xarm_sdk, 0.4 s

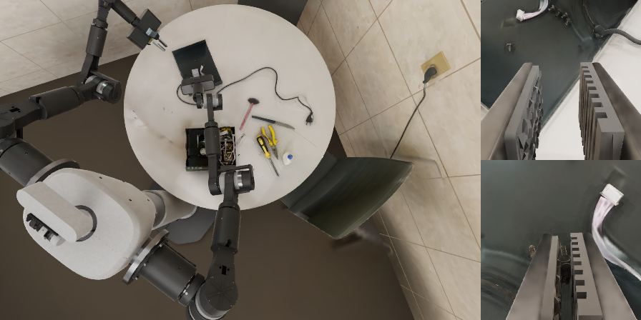R 631 198 48, 47 52 -71, 73 -68 -1, 4. L 629 368 139, 5 -71 -71, -100 -7 -1, 15. Camera 298 -293 1338, 10 7 -99, 58 -81 0
right.set_servo_cartesian([631.1, 197.6, 47.5, -179.5, -44.4, 46.9])
right.set_gripper_position(46)
left.set_servo_cartesian([629.4, 368.0, 138.6, -179.4, -45.0, -86.5])
left.set_gripper_position(159)

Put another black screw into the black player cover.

right.set_servo_cartesian([630.1, 198.5, 44.0, -179.4, -44.4, 46.7])
right.set_gripper_position(0)
left.set_servo_cartesian([629.5, 367.9, 138.6, -179.4, -45.0, -86.5])
left.set_gripper_position(157)
